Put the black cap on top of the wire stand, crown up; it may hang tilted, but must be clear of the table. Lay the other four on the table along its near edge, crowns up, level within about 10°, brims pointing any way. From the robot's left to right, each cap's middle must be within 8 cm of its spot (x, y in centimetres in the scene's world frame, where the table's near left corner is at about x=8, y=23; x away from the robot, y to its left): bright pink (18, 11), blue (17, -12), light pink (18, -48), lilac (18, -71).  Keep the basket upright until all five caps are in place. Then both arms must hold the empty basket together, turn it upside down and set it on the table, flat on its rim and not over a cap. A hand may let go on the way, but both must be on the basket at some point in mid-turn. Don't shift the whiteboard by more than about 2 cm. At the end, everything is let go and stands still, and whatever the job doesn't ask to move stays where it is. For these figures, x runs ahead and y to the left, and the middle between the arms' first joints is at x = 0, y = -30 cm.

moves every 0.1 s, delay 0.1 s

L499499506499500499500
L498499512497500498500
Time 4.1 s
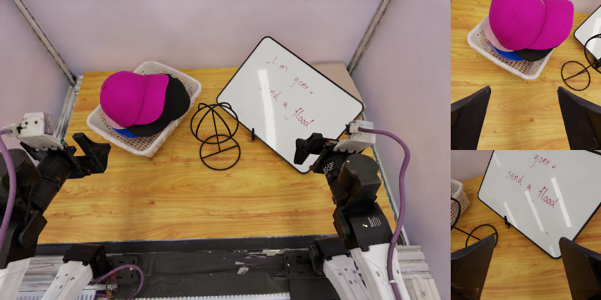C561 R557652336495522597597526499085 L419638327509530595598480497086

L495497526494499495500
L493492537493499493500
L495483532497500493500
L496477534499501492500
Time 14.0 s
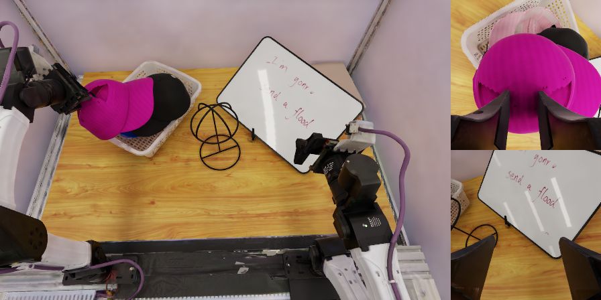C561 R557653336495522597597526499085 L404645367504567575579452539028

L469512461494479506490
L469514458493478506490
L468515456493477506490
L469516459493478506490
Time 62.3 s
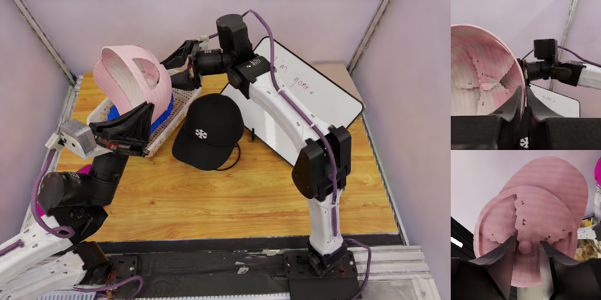C561 R459616359401513498513593466028 L461604330539449577583484447003

R503502504 L497499501
R502502504 L497498501
R501501504 L498498500
R500500503 L498498501
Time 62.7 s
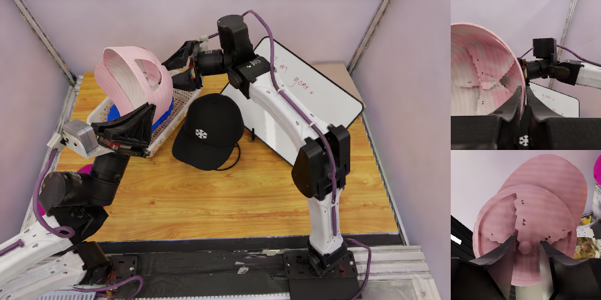C561 R460617359401512496513594468028 L462605331539450577583483447004

R499501502 L498497500
R499501502 L498497500
R500501503 L498497500
R500501503 L498497500
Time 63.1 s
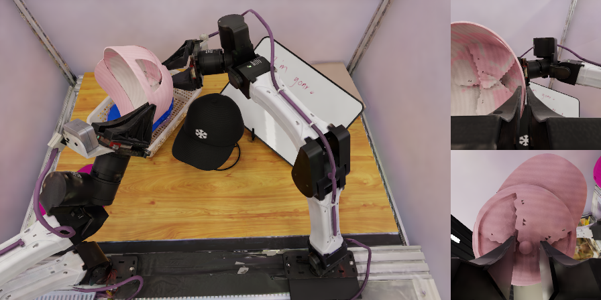C561 R460617359401512496512594469028 L462605331539450578583483447004

R500501502 L498497500
R499501502 L498497500
R500501502 L498497500
R500501502 L498497500
R500501502 L498497500
R500501502 L498497500
L499497499
L499497499
L499497499
L499497499
L499497499
L499497499501500500514
L499497499501500500505
L500497498
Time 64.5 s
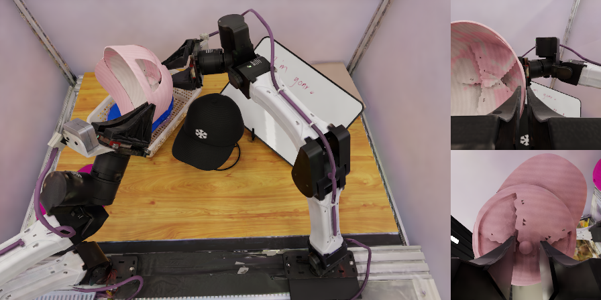C561 R460617360401511498512595472028 L461605331537451579584481449008

R500502499493500499490 L505500496502503502500
R500502497492499499490 L506503496502504503500
R500501497492499499490 L506503497502503503500
R500501498493499499490 L506504497501503503500
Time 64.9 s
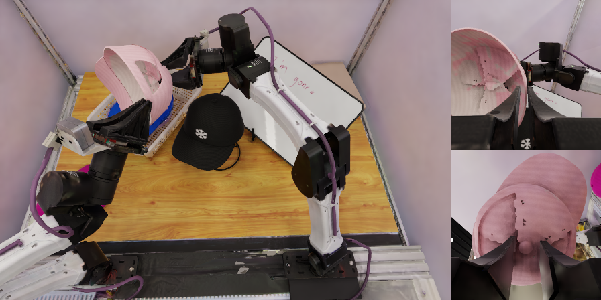C561 R460617360401511499511596475028 L459603331534449579584480450007

R501502498493499499490 L506506497500503503514
R500502499495499499490 L505506497500503504514
R500501499496499499490 L498506494499502503522
L493506491499501503513
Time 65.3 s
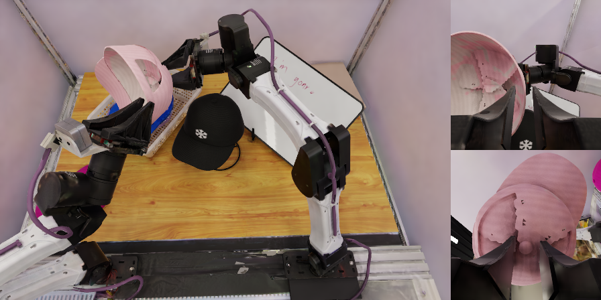C561 R460617360401512497512595470028 L460602330536448577583481448022

R505499497500501498490 L487507488498500503511
R511497494503502497490 L485511487497500504500
R521492485506505494490 L491517492495500506500
R532487477509507492490 L497522498494500507500
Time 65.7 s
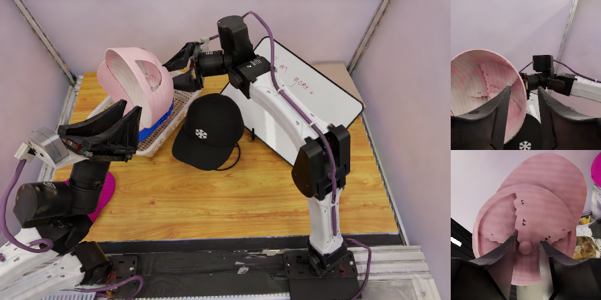C561 R461620359401515497516593466028 L453596323535443574582480446034

R532481475510508493490 L503523503494499507500
R534473470514508493490 L509527508493499508500
R533476468515509491490 L508525508494499507500
R534485467513510488490 L507522507494500506500
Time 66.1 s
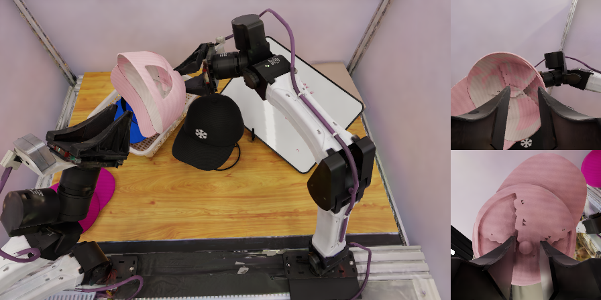C561 R471614352403522504520594471028 L451597322535444575582481447034

R527493476510508489490 L507520506495499506500
R527495475510508488490 L506519506495500505500
R527499473510509487490 L505516505496500504500
R531500468510510485490 L503511504497499503500
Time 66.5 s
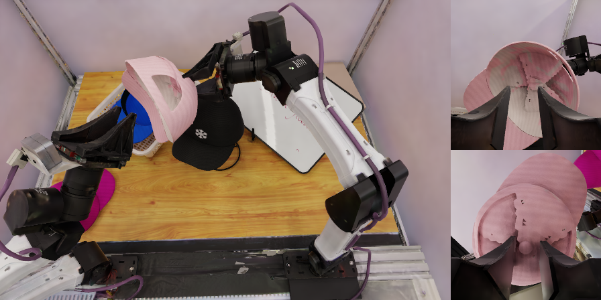C561 R478610344406530513527593475028 L453601323537447577583482447034

R525498473509508488490 L502505502
R526496471511508487490 L501501502499499500508
R526501470511508486490 L500501502499499500508
R529506467510509483490 L500501503499499500506
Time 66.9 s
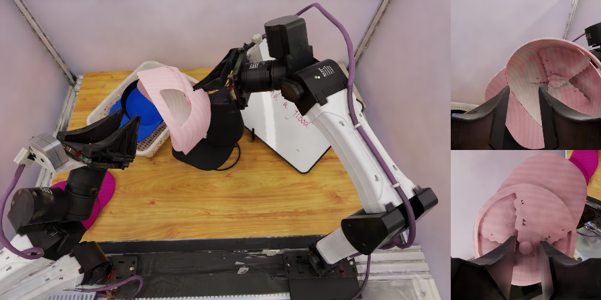C561 R486608336411539523534592479028 L453602323538449577583482448041

R531509461511508482490 L500504507498498502523
R532510459511507481490 L501506511496498502523
R533514461511507480490 L502509515495497503516
R534520466510507479490 L501513522492496505522
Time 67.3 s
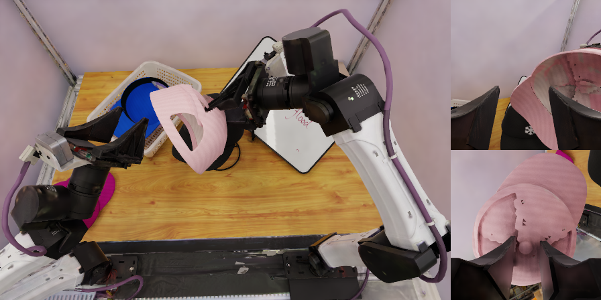C561 R494608325418547531544588483028 L454605325538452579585483449063

R534526469510507478490 L501514526491495505521
R534528473509506479490 L500511527490495504515
R535531477510506478490 L501509529490495504500
R536532480511506478490 L501507530490495504500
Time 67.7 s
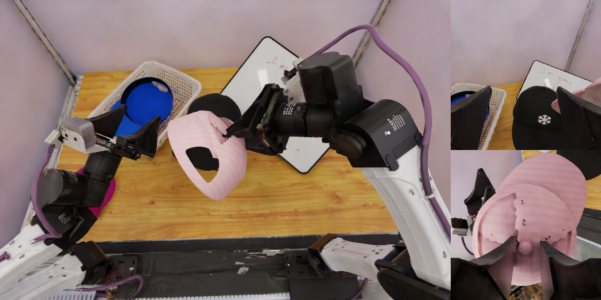C561 R505613313429558540559580487028 L454615335536469588590486458084

R533531484510505478490 L500505529491495504500
R533533488510505478490 L501507530490496504500
R532534493511505478490 L501508531490496505500
R530536496511505478490 L500505529491496504500
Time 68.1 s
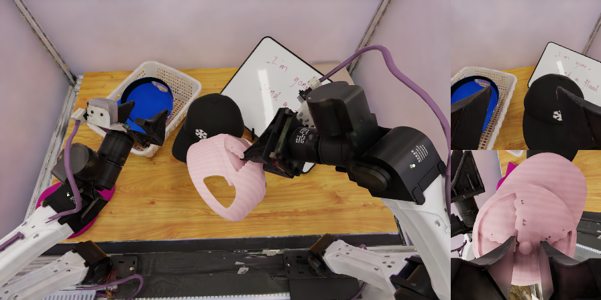C561 R513622306441567546571570490028 L455625347532487594594490467084

R529536500511504478490 L500503530491496504500
R528535504512504478490 L500504532491496504500
R526534508512504478490 L500504532491496504500
R523535510512503478490 L499507534491496504500
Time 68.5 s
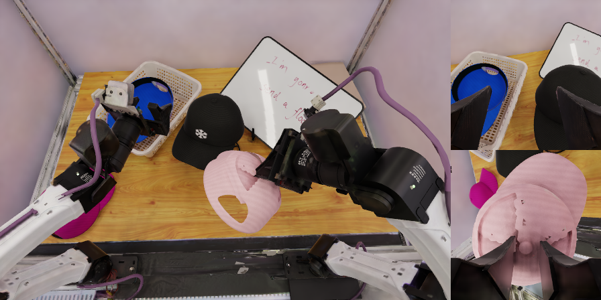C561 R519632303453572551581558492028 L454632356527500596596494473084

R520535512512503478490 L498508534490496504500
R518534514513503478490 L498506534491495504500
R514533517514502479490 L497506535491495504500
R511531521515502480490 L497507535491496505500
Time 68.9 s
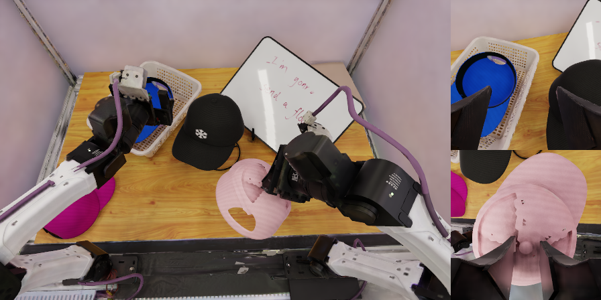C561 R524645303469578555592540496028 L453642368521519596598499479084

R509530523515502481490 L496507536491496505500
R506530524515502480490 L496509536491495506500
R503531524515501480490 L497511536490496506500
R501531524515501480490 L497511535491496507500
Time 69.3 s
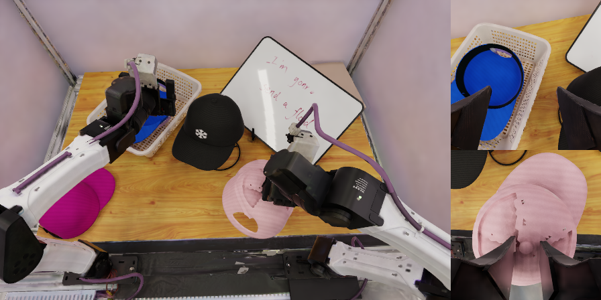C561 R526655305480578560596527498028 L452649377516532593598503483084

R499534525515501480490 L495511533491495507500
R497535525515501480490 L495510530492495507500
R497532524515501481490 L496506526494496506500
R498531522515500483490 L495501522496496505500
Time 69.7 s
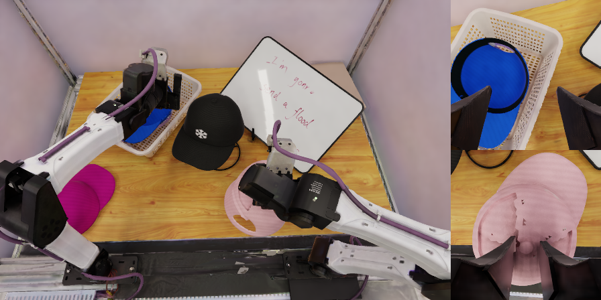C561 R524671309495576564600506501028 L452659387510548587598509484084

R498528521514500486490 L495497518498496504500
R500522518513500489490 L495492515501496502500
R501518516511500491490 L495487512503496501500
R502514514511500493490 L495484510504497500500
